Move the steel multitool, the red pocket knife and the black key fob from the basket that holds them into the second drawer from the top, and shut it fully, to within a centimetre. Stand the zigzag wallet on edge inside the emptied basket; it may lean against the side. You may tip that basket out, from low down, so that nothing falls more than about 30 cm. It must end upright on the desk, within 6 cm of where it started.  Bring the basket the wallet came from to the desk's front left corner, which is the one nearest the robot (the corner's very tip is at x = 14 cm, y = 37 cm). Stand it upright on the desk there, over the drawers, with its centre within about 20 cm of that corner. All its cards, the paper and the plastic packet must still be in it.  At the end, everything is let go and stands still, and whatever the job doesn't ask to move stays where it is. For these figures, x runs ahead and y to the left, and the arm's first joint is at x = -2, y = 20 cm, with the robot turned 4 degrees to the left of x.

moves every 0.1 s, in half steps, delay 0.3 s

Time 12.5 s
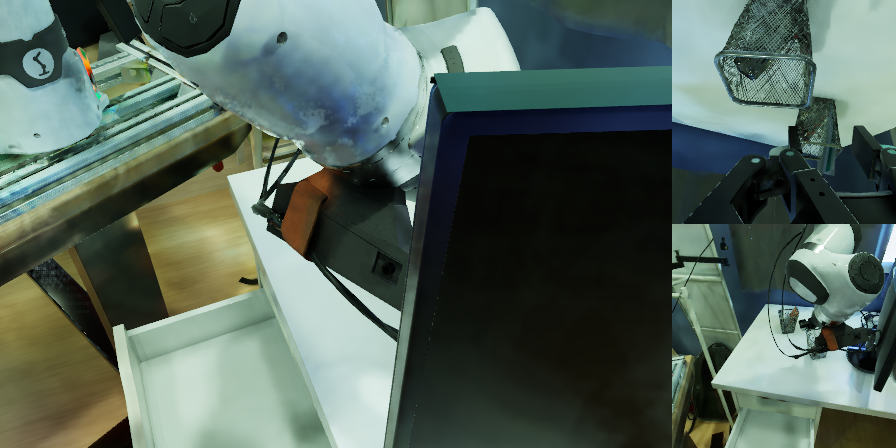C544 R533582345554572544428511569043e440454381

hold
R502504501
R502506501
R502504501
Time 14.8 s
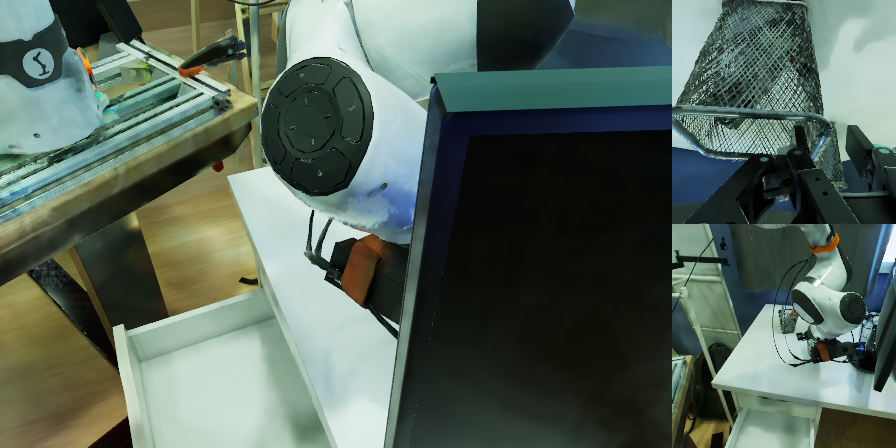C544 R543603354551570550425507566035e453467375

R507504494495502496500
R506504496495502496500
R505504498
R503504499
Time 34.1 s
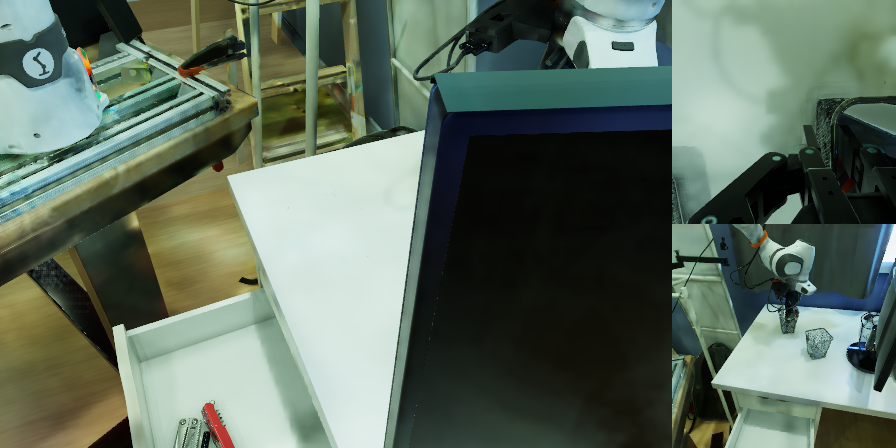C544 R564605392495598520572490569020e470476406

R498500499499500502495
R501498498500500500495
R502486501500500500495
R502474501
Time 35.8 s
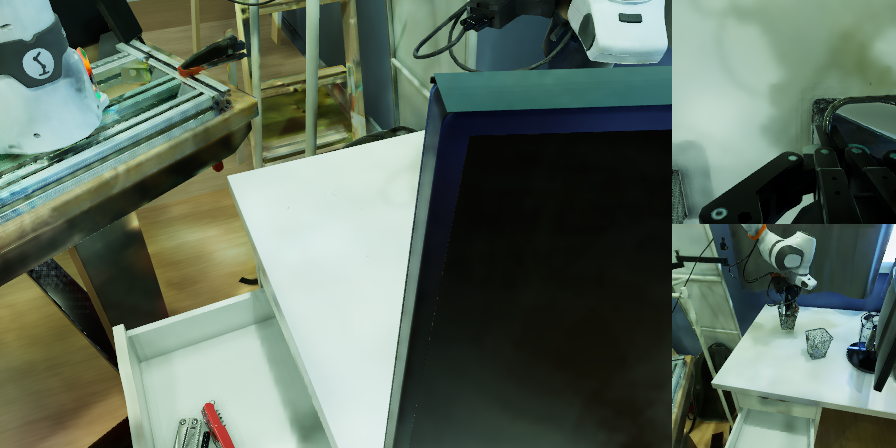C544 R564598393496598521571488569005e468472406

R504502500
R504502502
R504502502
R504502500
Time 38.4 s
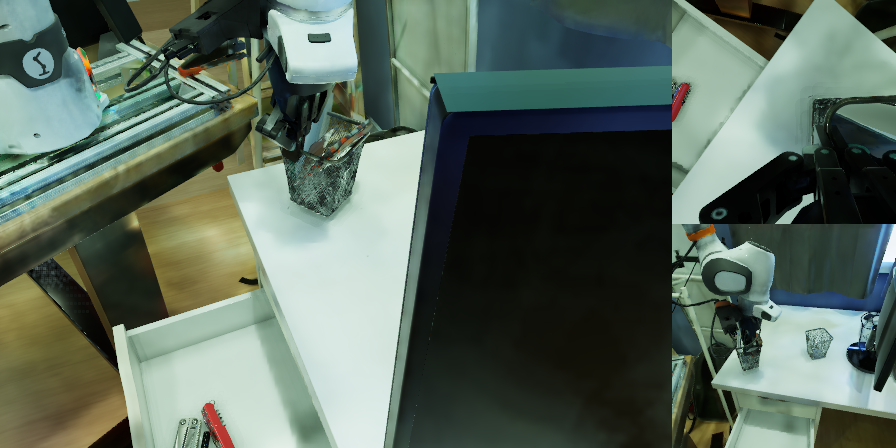C544 R486601388487598518551491585005e431444404

R496508498501498494520
R496508498501498494520
R496508498501498494518
R494508499501498494509
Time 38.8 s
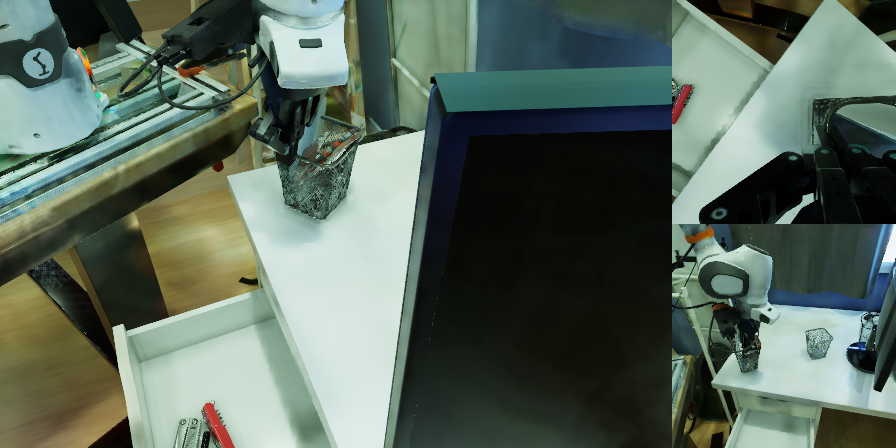C544 R485602388487598517551491586005e431444404

R494506499
R496504500
hold
hold
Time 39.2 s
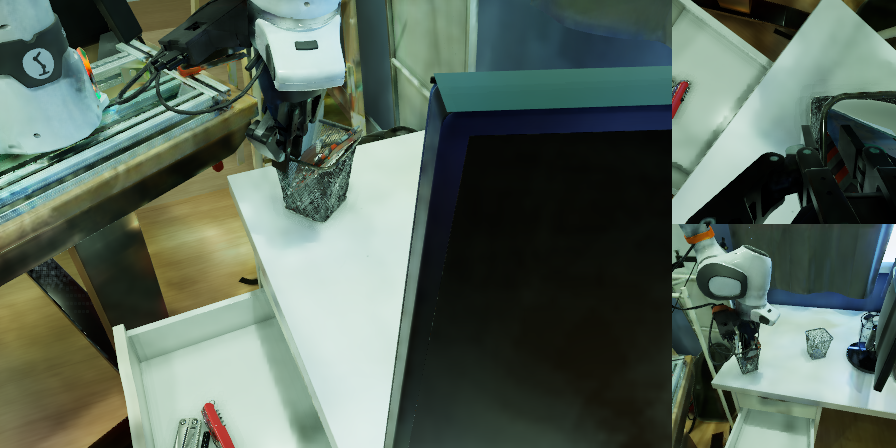C544 R485603388490598518550490586024e431444404

hold
hold
R504482497
R505464494
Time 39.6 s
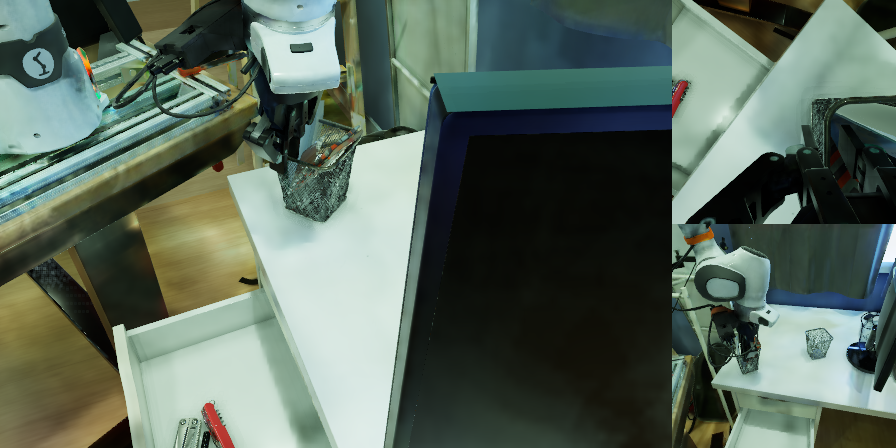C544 R484603388490598518550489586024e431444404

R515434487497510505500
R523406480495520511500
R540404475489550524500
R557412472485576533500
R567430470478594543508
R573448466475602548508
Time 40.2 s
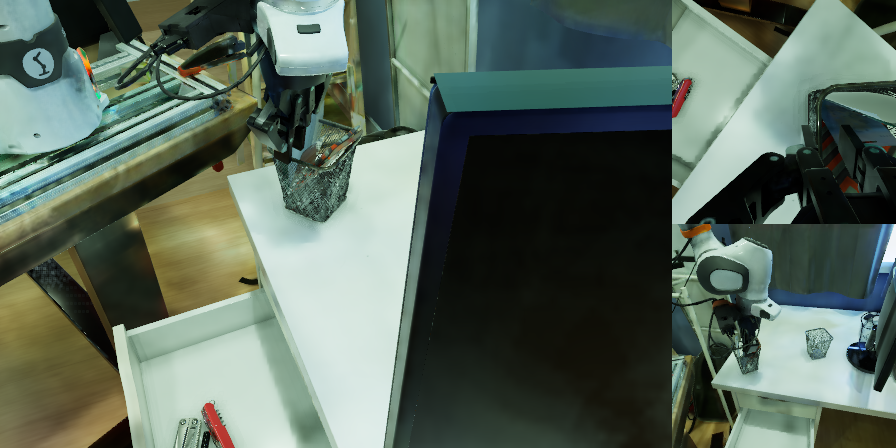C544 R487597386489598517554491584024e427443403

R572464465473606554508
R571476467471608557500
R556490471472608560500
R545498475470608559500
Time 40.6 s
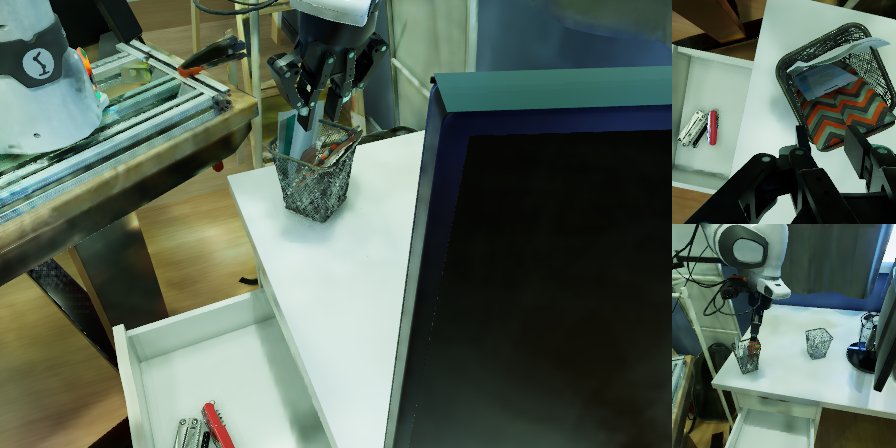C544 R495586384483597517582504557033e424442403

R527506480471606557500
R516510485474606556500
R509508491478586547500
R506504492482568538500
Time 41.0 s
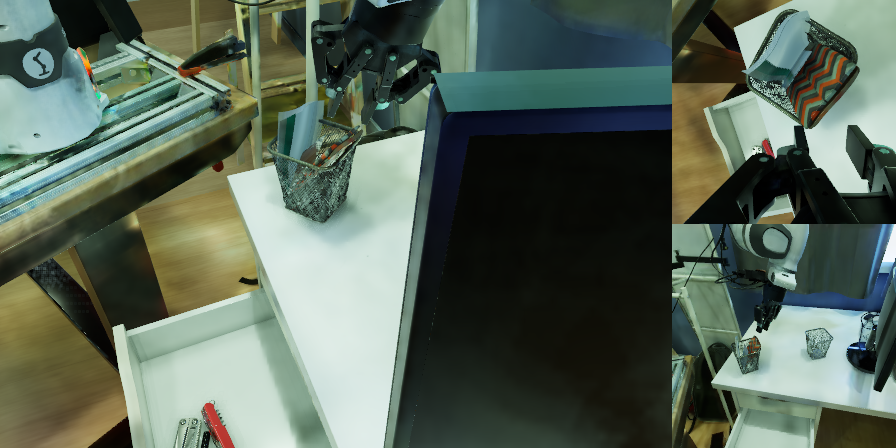C544 R504583382470593520595530506035e436446402

R505498494487542527500
R504492497492524518500
R503490499494512513500
R501488498495508511500
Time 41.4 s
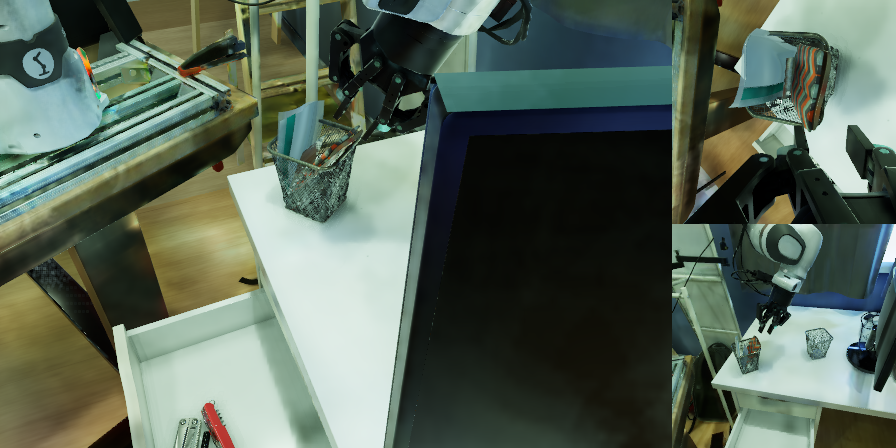C544 R505585381461588528580547462035e445451401

R498488499496506509500
R499488497496506509500
R499492497497504507500
R501496498
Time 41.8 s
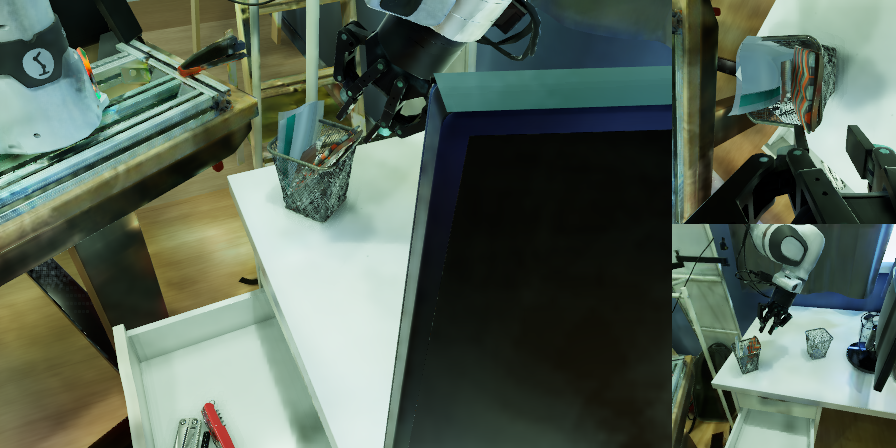C544 R506585381460587529574549455035e447453401

hold
hold
hold
hold
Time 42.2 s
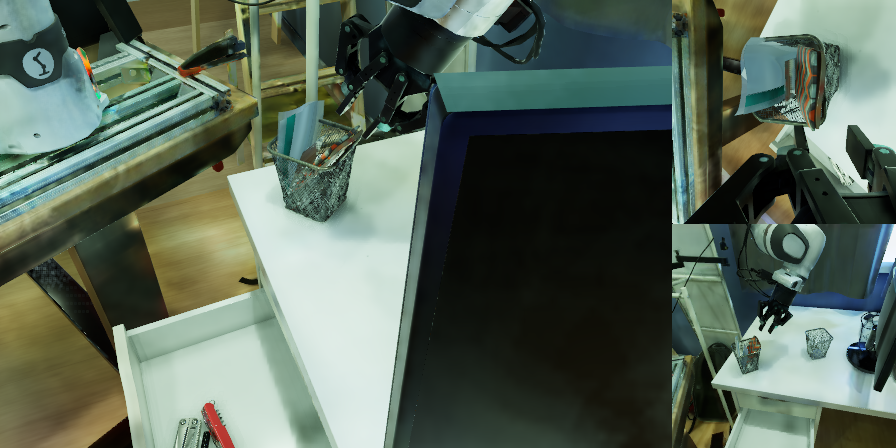C544 R506584381458586529571551452035e448453402

hold
hold
hold
hold
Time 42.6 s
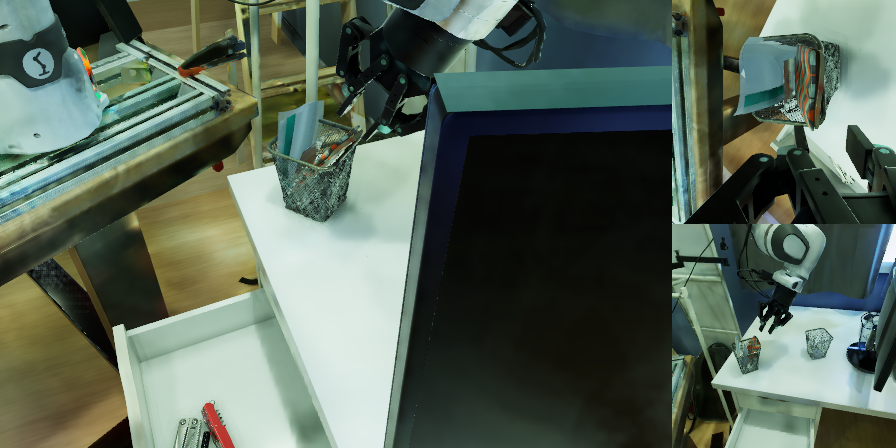C544 R506584381457586529571552452035e448454402

hold
R498506508
R498514519
R497532539
R495550557500496500500
R491560558
R490562550
R487556533
R487548523500504496500
R488536516501504494500
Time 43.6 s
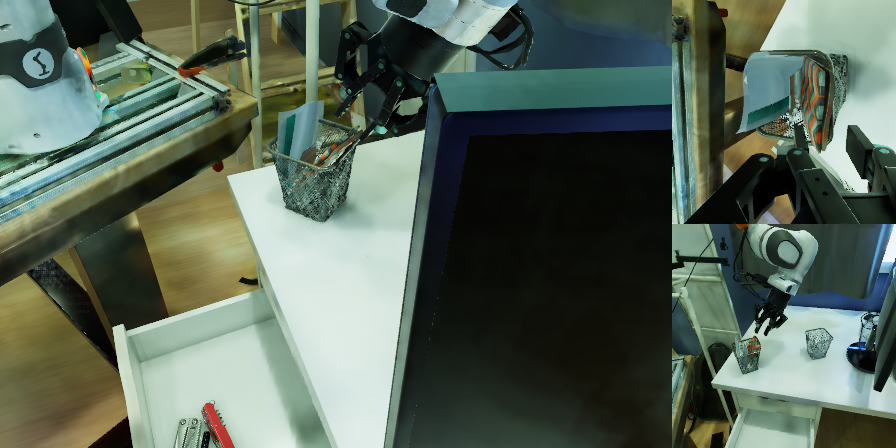C544 R505589387455585528571553454035e450454403

R491528514501504494500
R496520514501504494500
R499514513501502494500
R501512512
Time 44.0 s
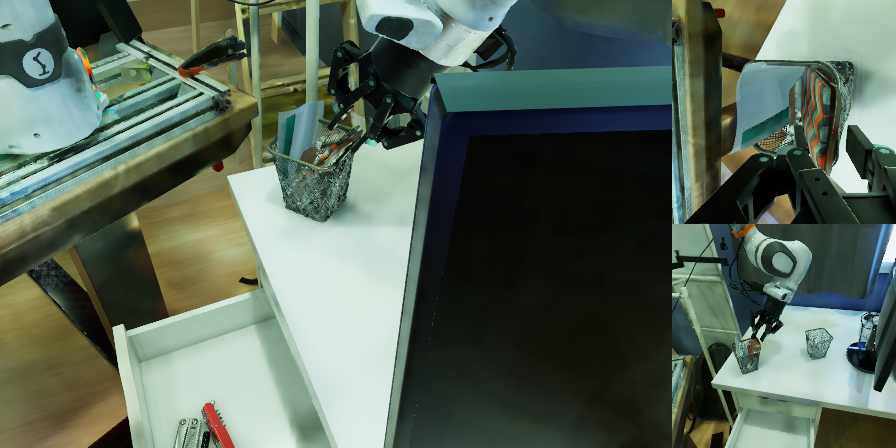C544 R503595389454585527571553454035e452456404

R501510512
R501510512
R501510512
R499508511
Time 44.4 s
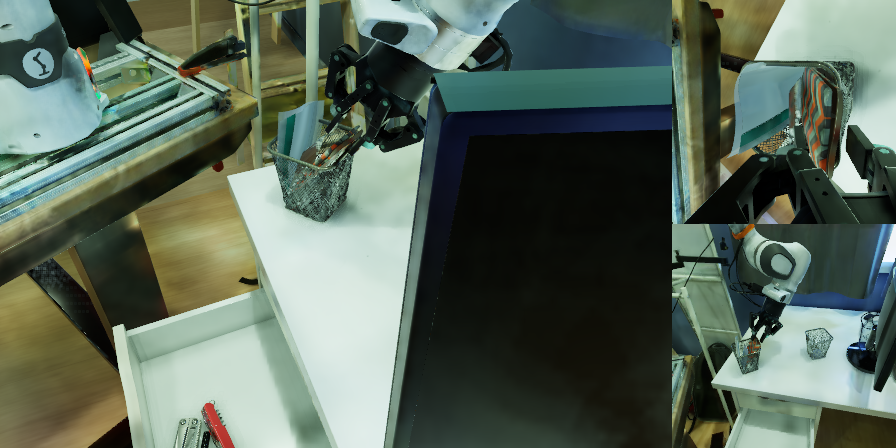C544 R502596389455585527571553453035e452456404

R498504508
hold
R500496500503500499464
R500494500503500499464
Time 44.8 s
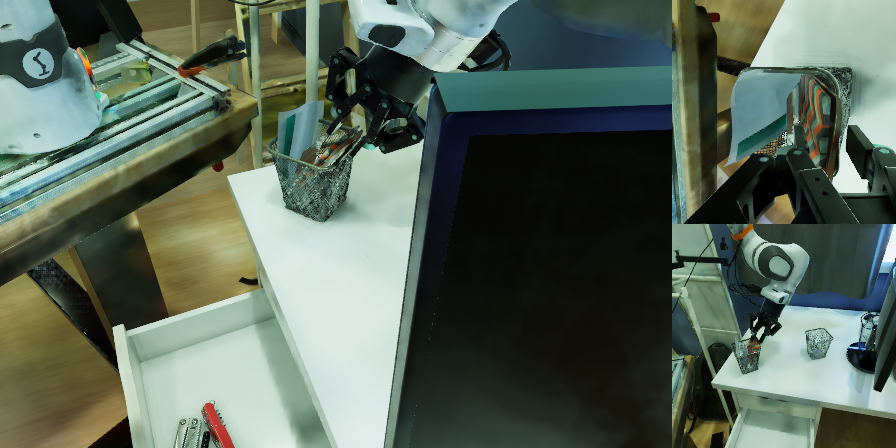C544 R503597390456586527571552453035e452456405

R499494497503500499468
R499494497502500501479
R497496496502500501489
R498498499502500501493
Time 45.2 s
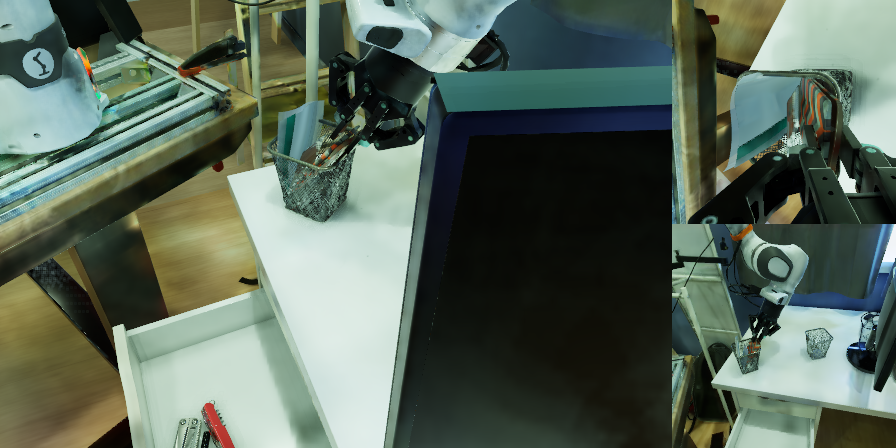C544 R503597391457586528572551453021e452456405

R499490497500500500493
R504480497498500499493
R510454493495500496493
R516432490494500493493
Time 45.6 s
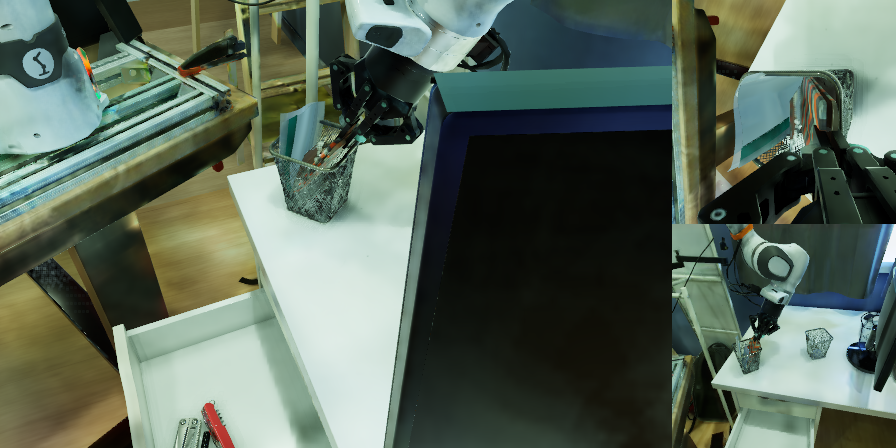C544 R503597390457586528572551453006e451455404

R517412483491500491493
R515400478488500492493
R511398476487500494493
R510400478487500494493
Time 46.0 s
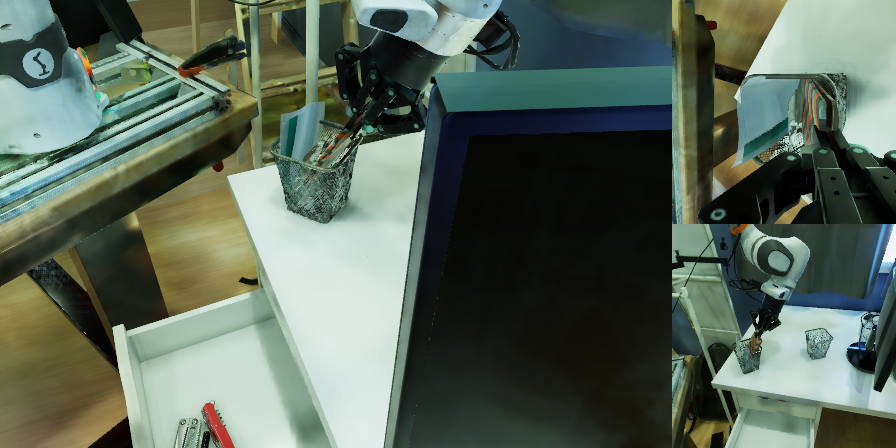C544 R506592390461588528574548453006e448453404

R507422481488502497493
R503442484487502499493
R497468488490502502493
R492486489491500505493
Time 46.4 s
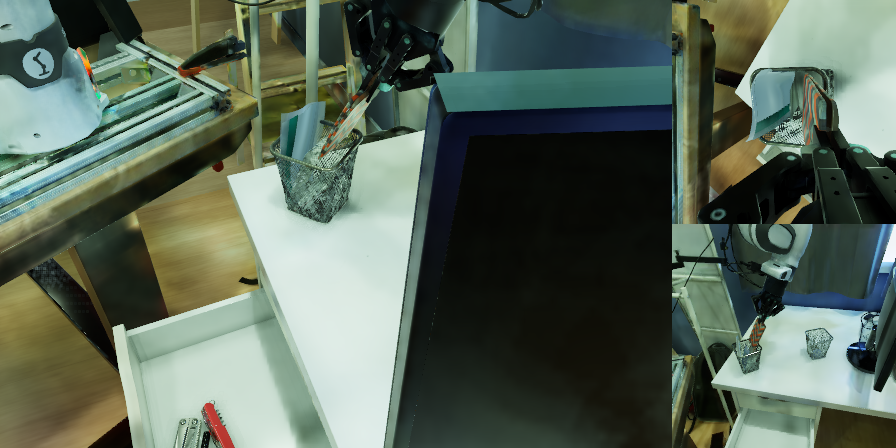C544 R509578388467591526577542452006e440448404

R491498491490500507493
R489502490492500507493
R491500491492502507493
R493500492492502507493
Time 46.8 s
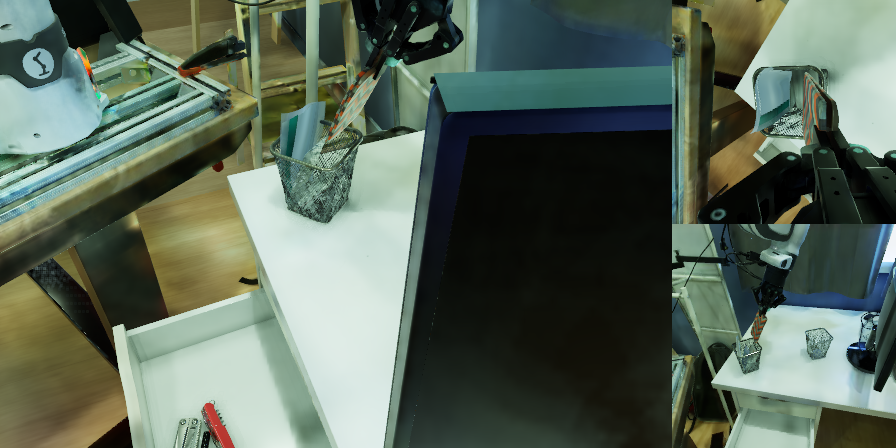C544 R511572387470592525578539451006e435446404

R496500494493502506493
R499500497494500504493
hold
hold
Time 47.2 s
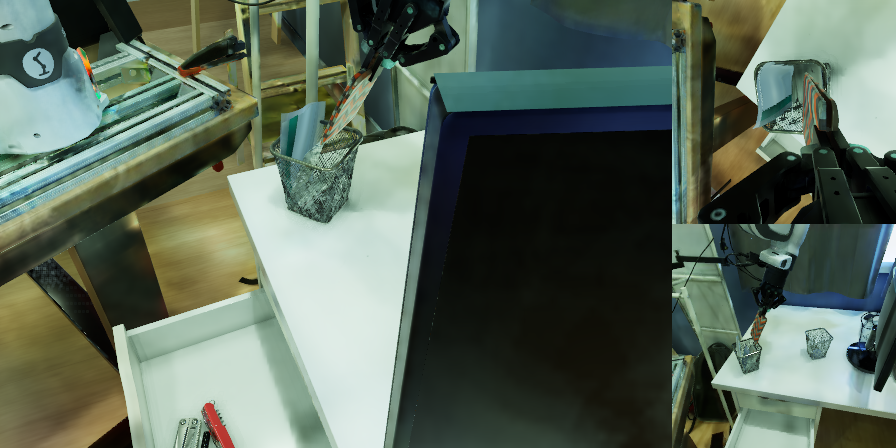C544 R510572386468592524577539450006e435446404

hold
R504500497
R504500497
R504500497
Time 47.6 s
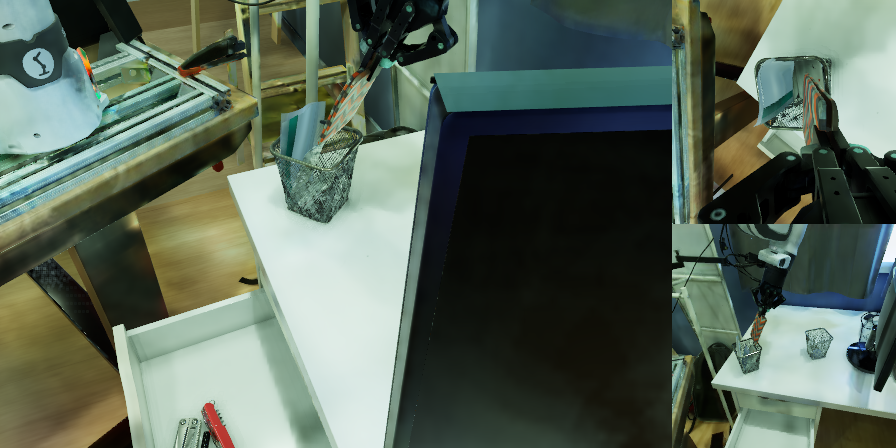C544 R509572386467592521577539449006e435446405

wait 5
R518490480500492496493
R537478462499482488493
R570472427497466479493
R596470399496456471493
R615484377494448466493
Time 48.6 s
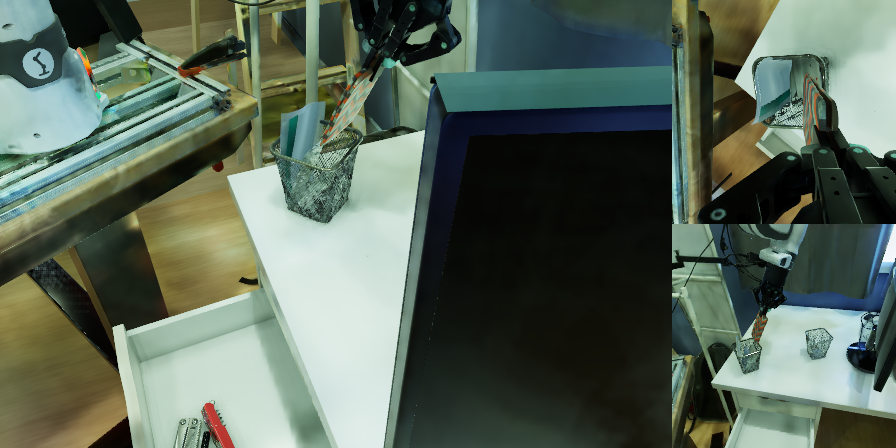C544 R510572386467592521577539449006e435446405

R626498367492444465493
R632512363490440464493
R634518364490440464493
R626524376491444467493
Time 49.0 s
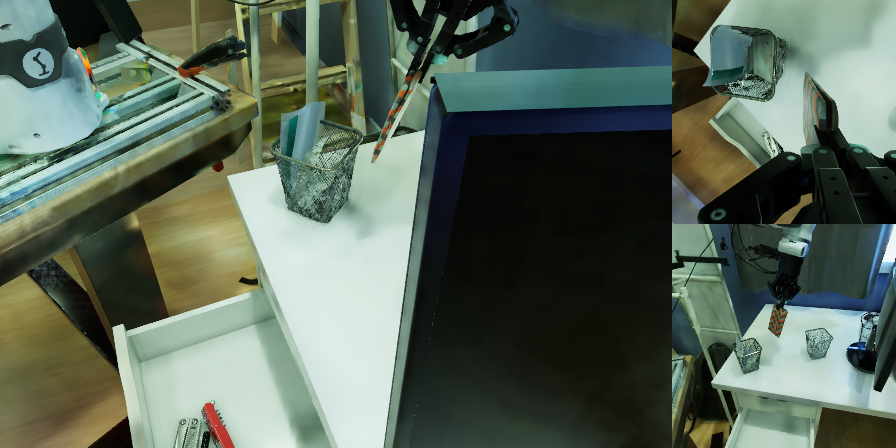C544 R523566372477596512590526466006e438448403

R616526389492448470493
R591540423496462476493
R568554454500474482493
R546570482502486486493
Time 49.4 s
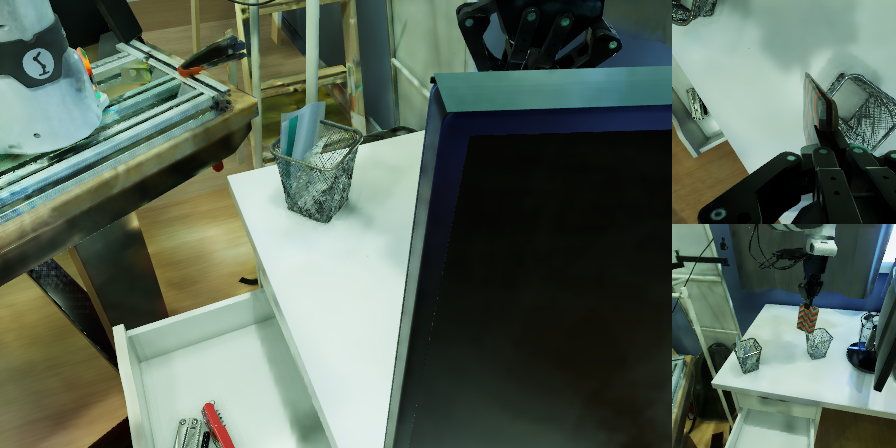C544 R539568352490600502599510492006e447453399

R533582496503492488493
R523594502504496491493
R519600502504498491493
R514604502503498493493
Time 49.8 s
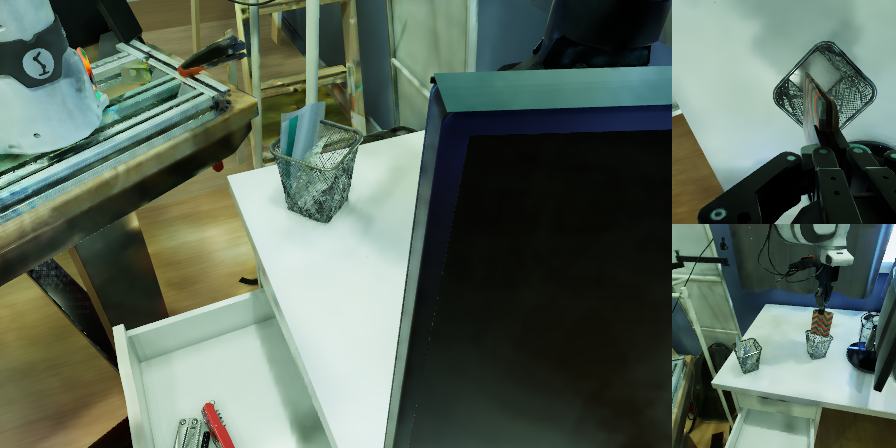C544 R547575344496600498600504505006e454459396

R513604501504500491493
R513590501504500491493
R513574500504500491493
R513548500504500491493
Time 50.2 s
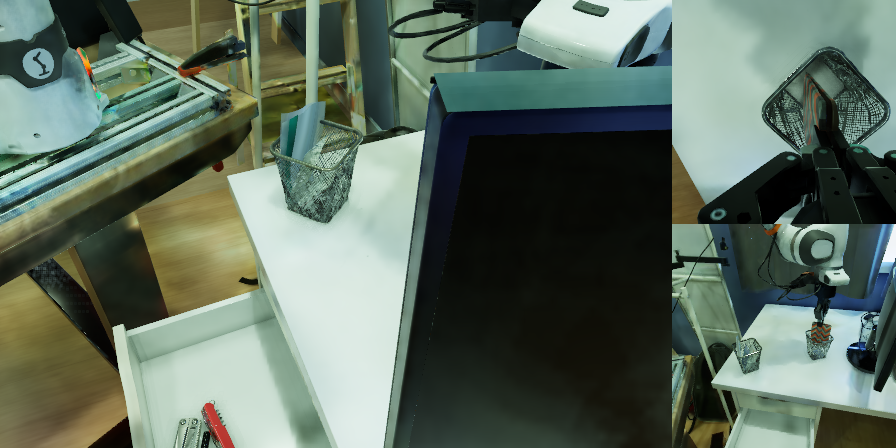C544 R548590344496600498600504506006e460464395

R515530500504500491493
R517512501504500491493
R517504501504500491493
R517500501504500491493
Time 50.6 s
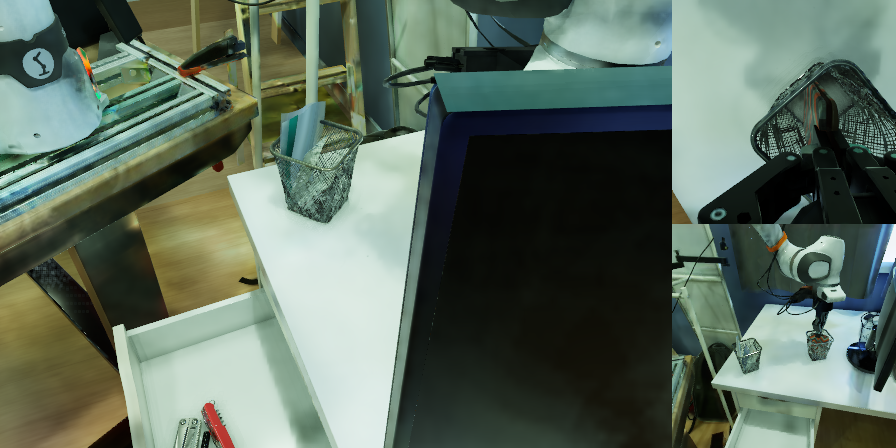C544 R547601344496600498600504507006e464470394

R515498500504500491493
R514500502504500491493
R513500501504500491493
R511500501503500493493
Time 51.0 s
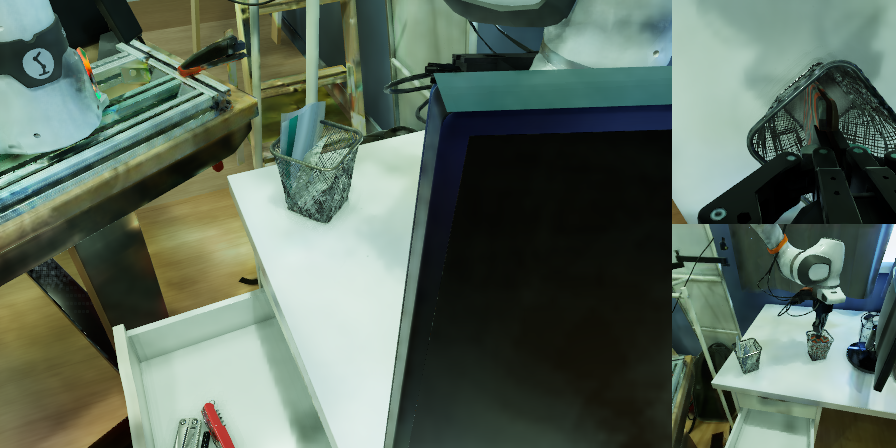C544 R548602344496600498600504507006e465470394

R504500500
hold
hold
R498500504
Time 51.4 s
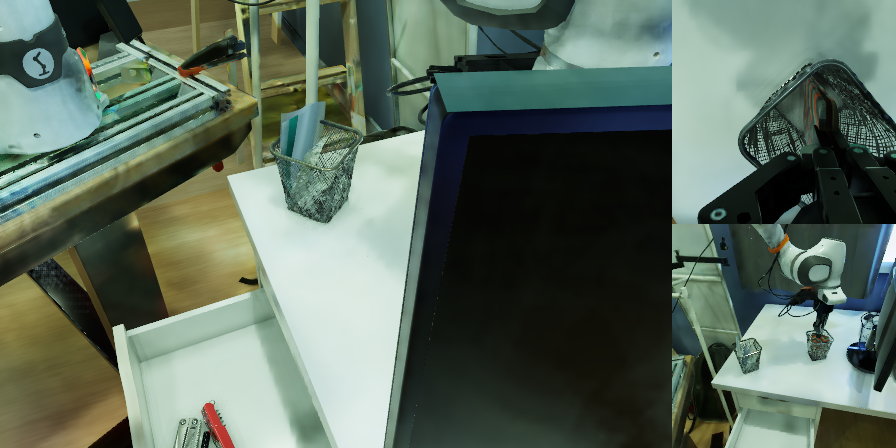C544 R549602344499600500600501507006e464471393

R498500504
R496500503
R496500500
R496500500
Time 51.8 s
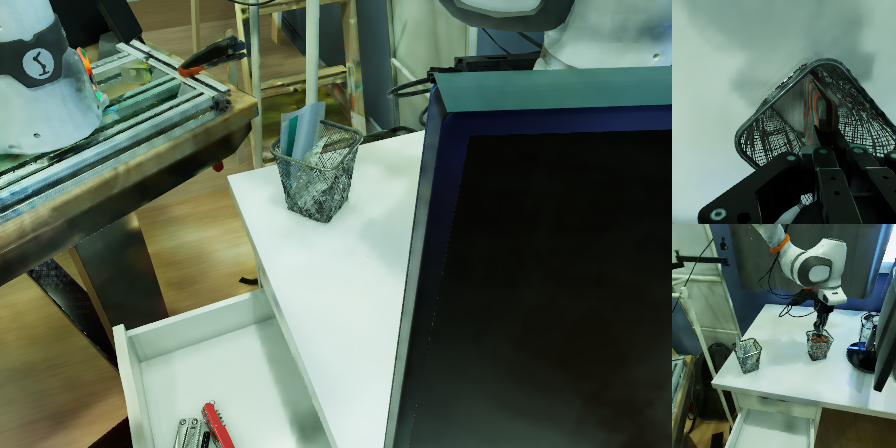C544 R550602344500600500600500507006e464471393

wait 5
R499498502500500500520
R499496502500500500520
R499496502500500500518
R499496502500500500508
R499480502
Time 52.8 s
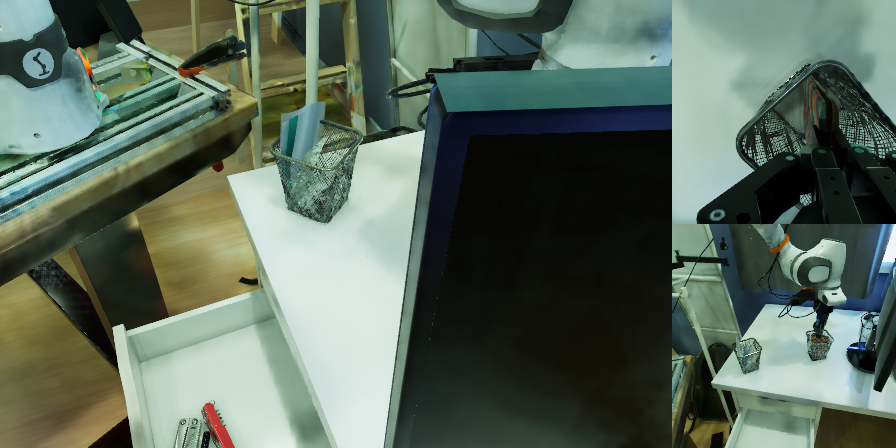C544 R549602344500600500600500507012e464471393

R499462502
R478442501501506503500
R453428500504512506500
R394450501510526511500
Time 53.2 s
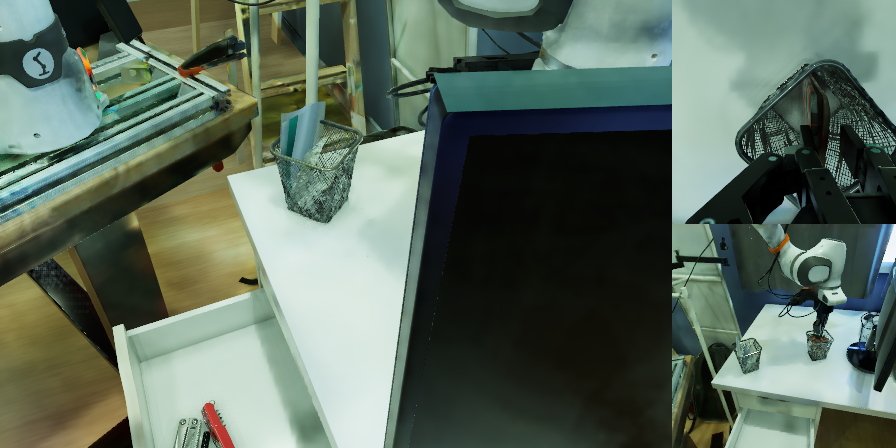C544 R550602344500600500600500507026e464470393

R345478500517538517500
R307506502522548519500
R291522504524554520500
R290532506526556521500
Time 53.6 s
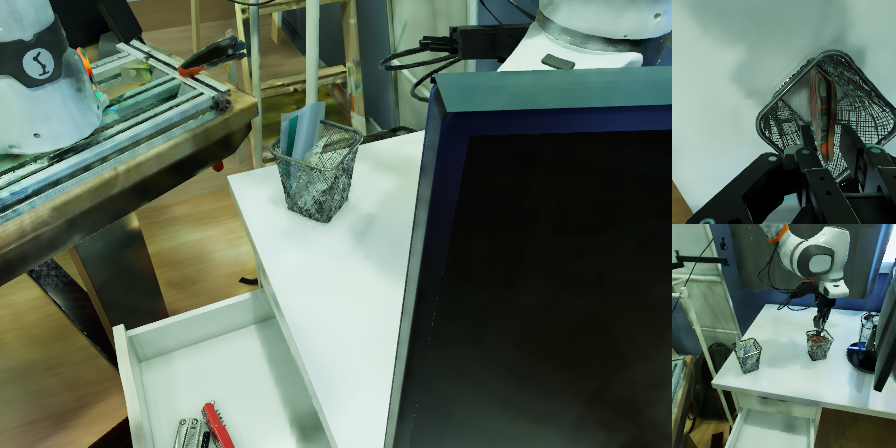C544 R547595343500600501600500503026e460466393

R295534508526556521500
R307542511526554521500
R315550513526554521500
R324562513525552523500
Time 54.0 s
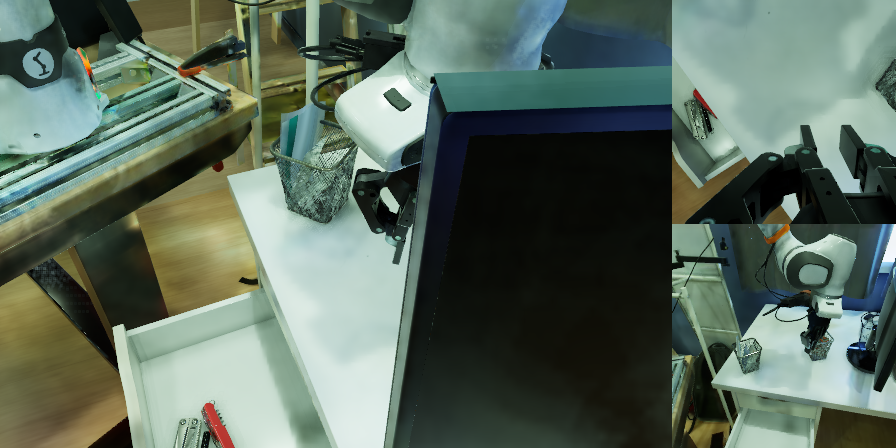C544 R515599341492599514597511477026e452458391

R331574512527552523500
R338588511528550526500
R344604507528548526500
R348620504529546527500
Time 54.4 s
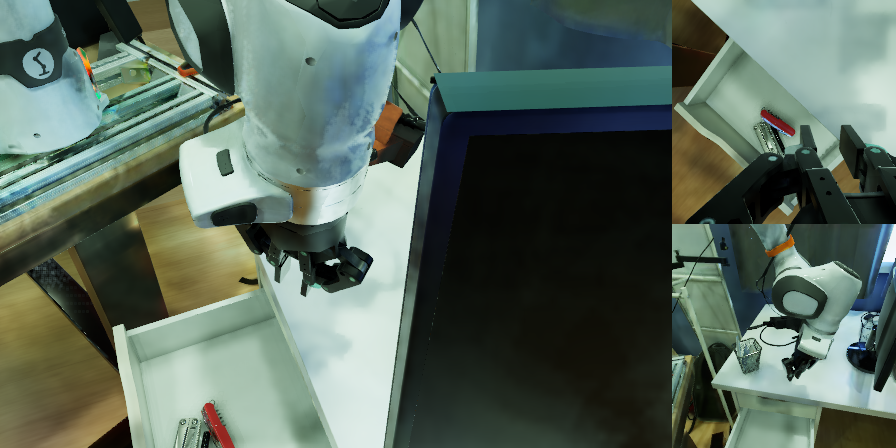C544 R487608342488595528586524455026e448457386

R352630501529544527500e540606391
R352636499531542528500e534624381
R359638498532542526500
R365640496533544524500
